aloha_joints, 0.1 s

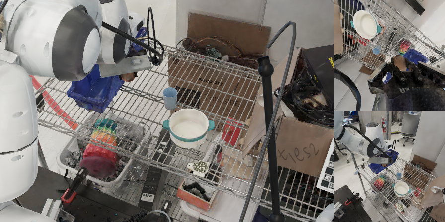R joints 5 23 8 -119 -9 157 -16, 640 158 202, 27 6 -96, -58 81 -12, 42. Camera -176 -396 1079, 61 32 -73, 45 -89 -1
[0.096, 0.394, 0.143, -2.078, -0.163, 2.740, -0.280, 0.48]

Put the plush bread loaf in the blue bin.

[0.203, 0.442, 0.111, -1.948, -0.157, 2.565, -0.059, 0.02]
